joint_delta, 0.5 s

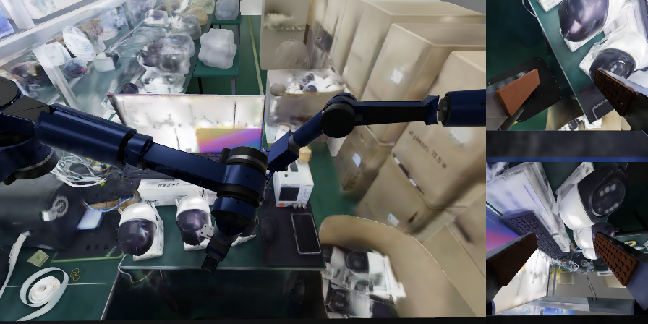R joints -3 55 -89 -76 -38 -16, 510 -39 265, 13 56 -81, -97 23 -1, 73. L joints -8 91 -84 100 -85 12, 297 55 220, 30 14 -94, 87 -44 21, 73. Torso joints 168. Base. Camera 22 -2 803, 71 -1 -70, -1 -100 0

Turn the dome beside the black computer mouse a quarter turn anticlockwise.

R486541532477511513502 L526727917514528580502 B500500498
